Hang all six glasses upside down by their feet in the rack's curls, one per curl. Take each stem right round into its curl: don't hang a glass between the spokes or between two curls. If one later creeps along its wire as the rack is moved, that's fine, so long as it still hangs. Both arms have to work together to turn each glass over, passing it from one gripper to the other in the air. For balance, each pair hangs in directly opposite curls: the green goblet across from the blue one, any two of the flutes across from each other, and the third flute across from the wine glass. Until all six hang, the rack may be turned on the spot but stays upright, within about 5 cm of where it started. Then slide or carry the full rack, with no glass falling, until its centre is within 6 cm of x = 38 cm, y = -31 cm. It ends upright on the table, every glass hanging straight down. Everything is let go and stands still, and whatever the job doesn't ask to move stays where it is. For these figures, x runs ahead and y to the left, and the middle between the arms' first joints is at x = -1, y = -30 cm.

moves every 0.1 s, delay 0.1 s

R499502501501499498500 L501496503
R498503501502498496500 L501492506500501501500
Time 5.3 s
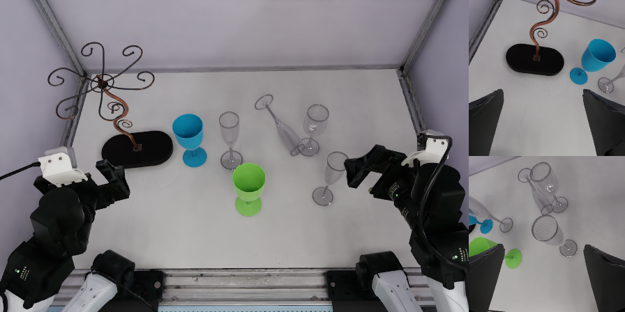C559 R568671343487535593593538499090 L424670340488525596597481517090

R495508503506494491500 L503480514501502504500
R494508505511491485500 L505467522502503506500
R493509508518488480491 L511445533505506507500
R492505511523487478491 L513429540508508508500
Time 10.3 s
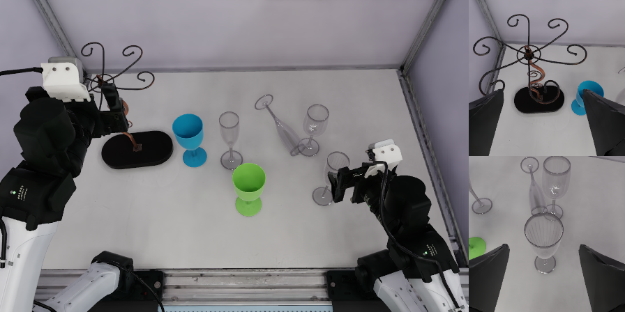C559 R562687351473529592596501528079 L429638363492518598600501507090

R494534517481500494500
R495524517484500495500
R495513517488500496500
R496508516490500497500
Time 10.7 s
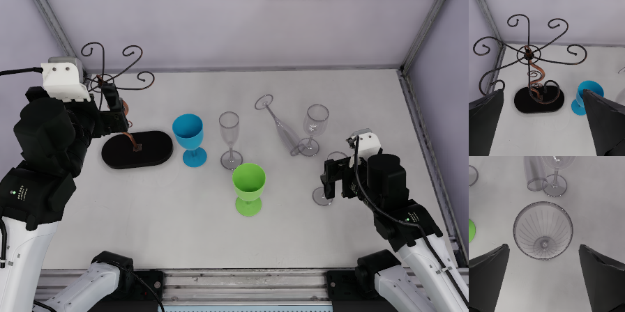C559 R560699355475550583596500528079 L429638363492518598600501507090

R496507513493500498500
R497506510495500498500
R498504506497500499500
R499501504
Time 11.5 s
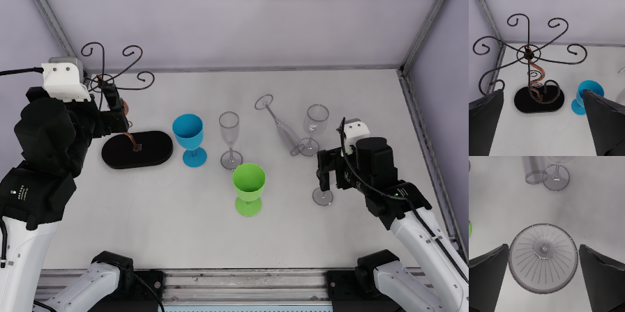C559 R559702359477559577596500529079 L429638363492519598600501507090

R500500501500500500462 L505499501500500496500
R500500501500500500462 L509498503500501493500
R500494501501500500473 L523496507499501483500
R499488500501500500490 L535494511498501474500
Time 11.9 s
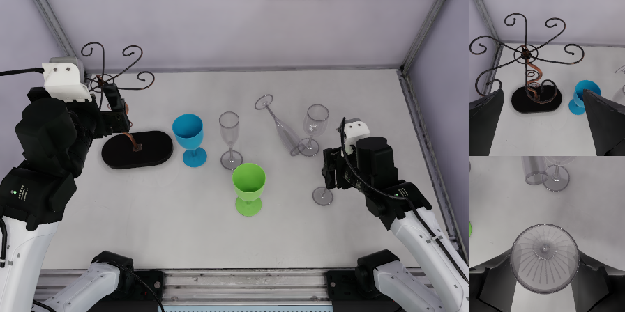C559 R559701359477559577596500529051 L430638363494519598600498506090

R498471502500501504490 L552490516496502460500
R497459503497503507490 L560485518496501450500
R492446508493506520490 L563483518496500442500
R487441510489508531490 L565482517496501438500
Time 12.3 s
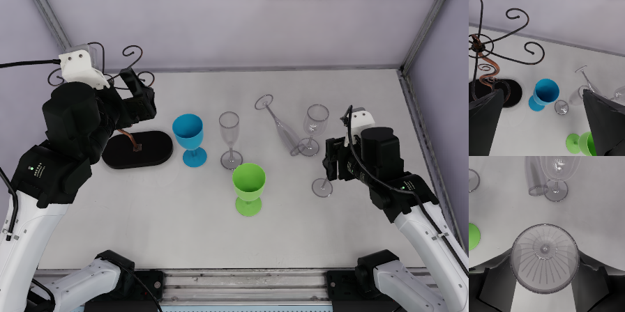C559 R558690362475556579596503527051 L447639368506526596594467503090

R481446512485510543490 L565479517498502434500
R474449512484510551490 L567477519499503432500
R469451512485509557490 L565479517500505435500
R467445512487509560490 L564480517501506438500
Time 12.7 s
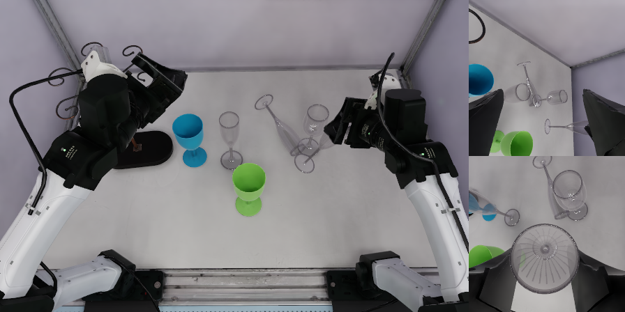C559 R556671370466551579591540513051 L466640374520524595563423506090

R467438516491510562490 L554479515502506446500
R467431520495511562490 L544475512503506452500
R470430521499511559490 L530472508505504463500
R474430522501511556490 L521473505505504471500
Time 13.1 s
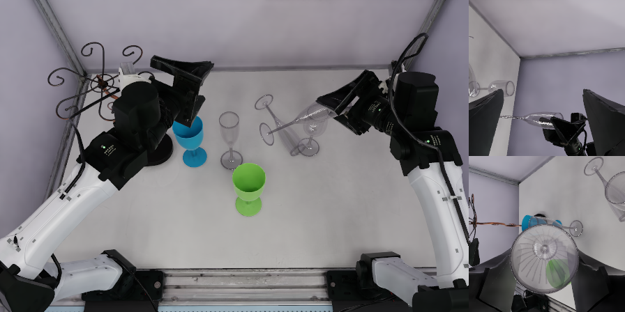C559 R548659374454538580562578499051 L481642378532516593527404508090

R478439519503508548490 L513477502505503481500
R483450518503508541490 L508482501504502488500
R490466515502507531490 L506487499503502493500
R494479512501506523490 L505492500502502495500
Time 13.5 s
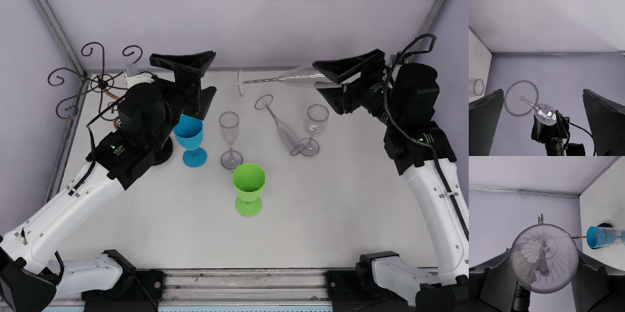C559 R540638380449511585516599497051 L485636380534506594505400504090

R498491509500505514490 L504495500501502497500
R500499507499504509490 L503495500501502497500
R500504505499503505490 L503497500
R499507504499502503490 L503498499
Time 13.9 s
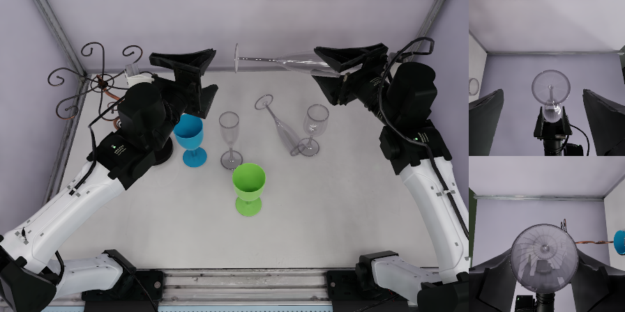C559 R539632382451503587502600498051 L486635380535504594503400503090

R499509504 L502498499
R498509503
R498508503
R499503501
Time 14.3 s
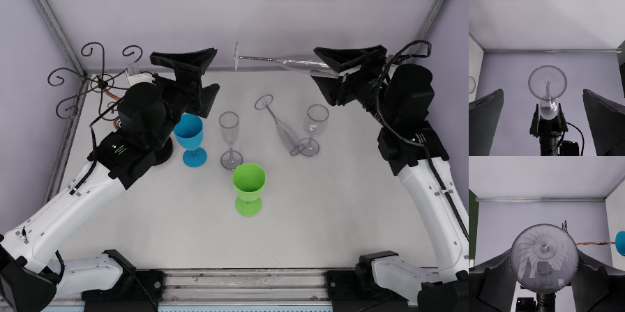C559 R539634383452503588501600497051 L487634380537503593501400503090

hold
hold
hold
hold
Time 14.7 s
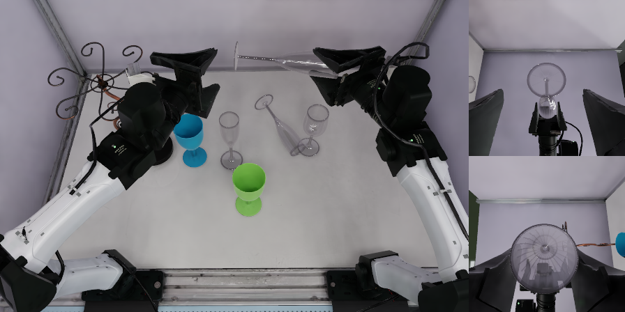C559 R539634383453502588500600497051 L487634380537503593501400503090

hold
R495501497500498500490 L500498500
R491500495500497500490 L500496500501500500500
R482500490500494500490 L500495500
R476499487500492500490 L500495500
R474499485500491500490 L500495500
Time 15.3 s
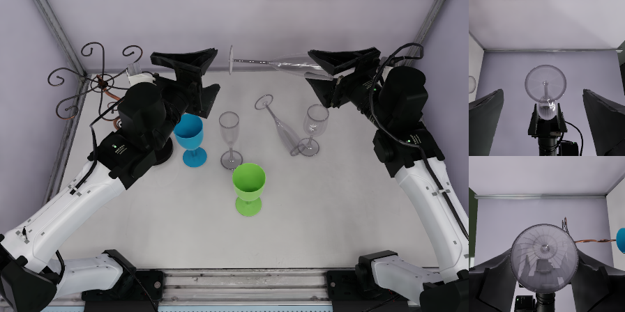C559 R535635381449503586500600497051 L487635380537503593501400503090

R475499486500491500490 L500494500
R482499489500493500490 L499494500
R488499492500495500490 L499494499
R494499496 L499494499
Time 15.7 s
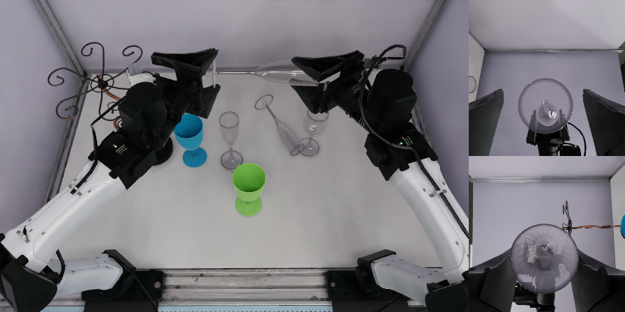C559 R528635377442503581501600497051 L487635380537503593502400503090

R497499497 L499494499
R498499498 L499494499
R498499498 L499494499
R498499498 L499494499
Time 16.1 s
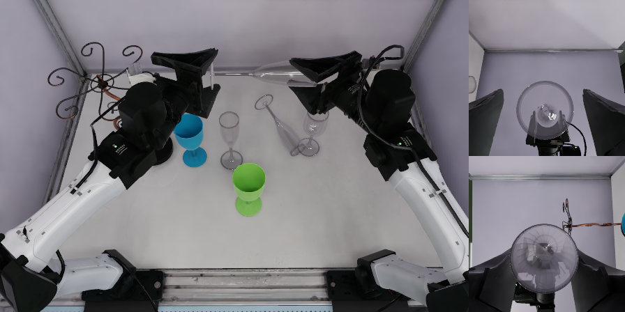C559 R527635377441503581501600497051 L487635380537503593502400503090

R499499498 L499496500
L499498500
hold
hold
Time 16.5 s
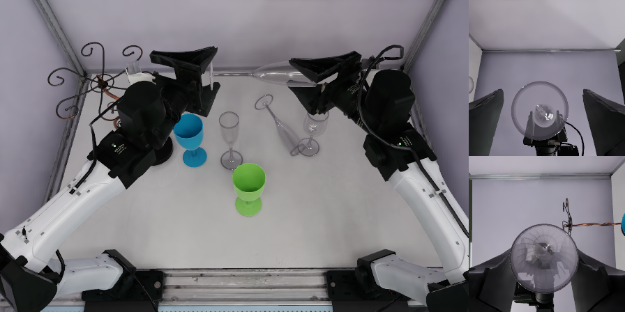C559 R527635377441503581501600497051 L487634380537502593501400502090

hold
L500502500500500500460
L500503500500500500460
L500503500500500500471
L500502500500500500491
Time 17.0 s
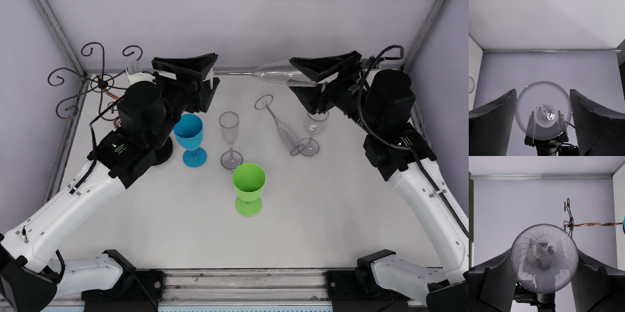C559 R527634377441502581500600497051 L487634380537503593501400502059

R500500500500500499531 L500502500500500500491
R500500500500500499531 L500503500500500500491
R500500500500500499525 L500502500
L500503500
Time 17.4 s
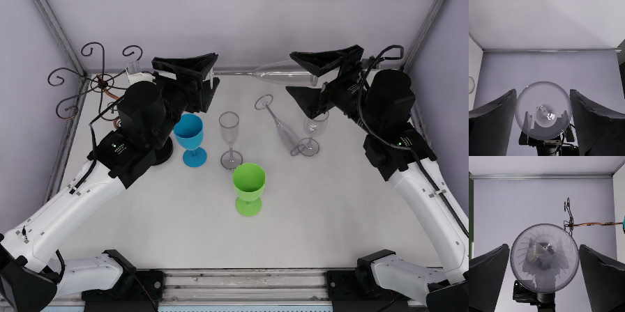C559 R527634377441502580500600497079 L487634380537502593502400502059

L500503500
L500503500
L500504500
L500504500
